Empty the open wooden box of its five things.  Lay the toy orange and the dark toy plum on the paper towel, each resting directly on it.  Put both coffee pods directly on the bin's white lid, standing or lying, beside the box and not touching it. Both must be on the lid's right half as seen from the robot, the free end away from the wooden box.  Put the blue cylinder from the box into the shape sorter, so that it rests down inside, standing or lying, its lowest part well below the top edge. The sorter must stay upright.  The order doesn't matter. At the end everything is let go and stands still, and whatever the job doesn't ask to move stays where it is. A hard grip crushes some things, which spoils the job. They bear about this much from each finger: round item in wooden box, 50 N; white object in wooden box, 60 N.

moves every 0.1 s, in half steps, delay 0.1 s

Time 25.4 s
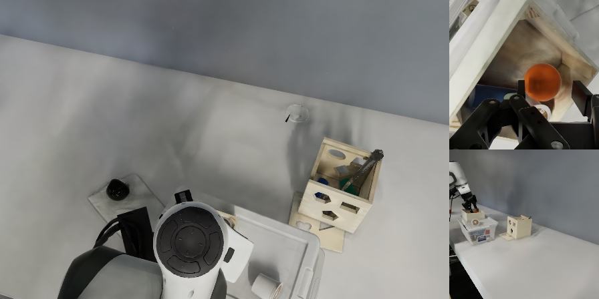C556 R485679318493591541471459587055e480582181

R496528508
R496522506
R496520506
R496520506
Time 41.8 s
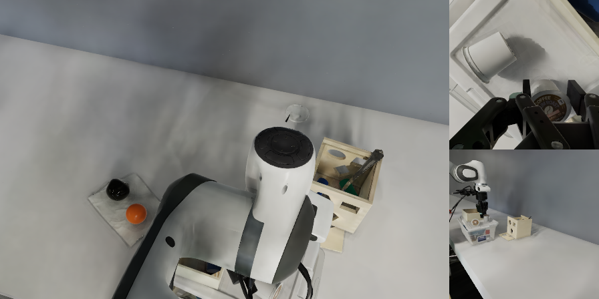C556 R520682310503600501457500590045e480576203

R504508494502494498490
R504506494
R504504494
R502500496
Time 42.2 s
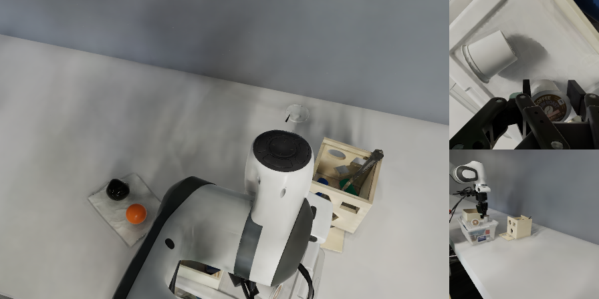C556 R520684310504600501455501589045e480576203

R500498496
R498496498
R496498500
R496498502
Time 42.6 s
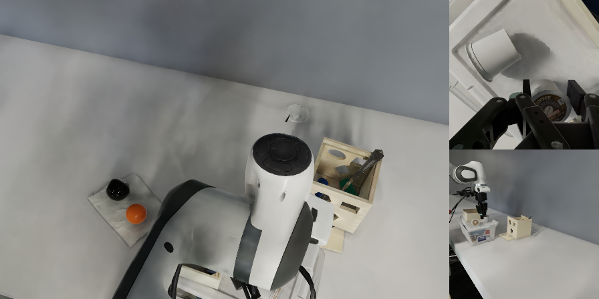C556 R521683309505600502454500589045e479576202

R496500502
R496500502
hold
hold
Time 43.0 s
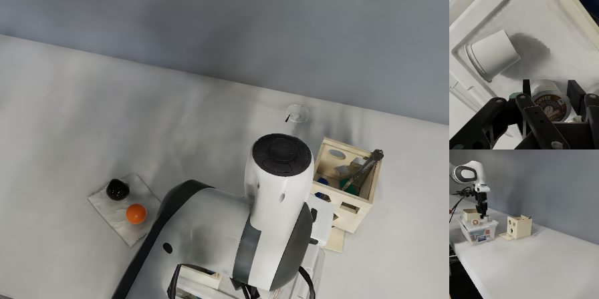C556 R520683309505600502455500589045e479576202

hold
hold
R500500500500500500514
R500498500500500500511
